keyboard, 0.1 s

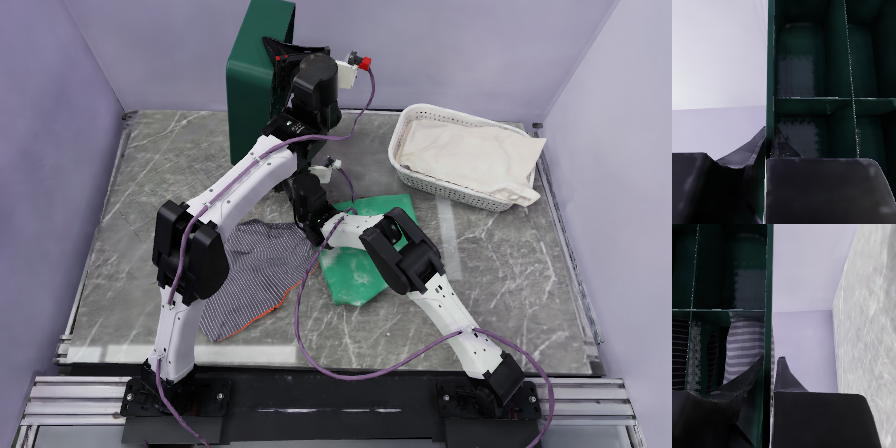R -142 850 679, -39 -3 92, -9 100 0, 8. L -101 550 689, -34 -4 94, -11 99 0, 3. Camera 964, 2 87 50, 100 -3 0

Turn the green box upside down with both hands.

R> r1 s1 z27 L> f1 w1 x3
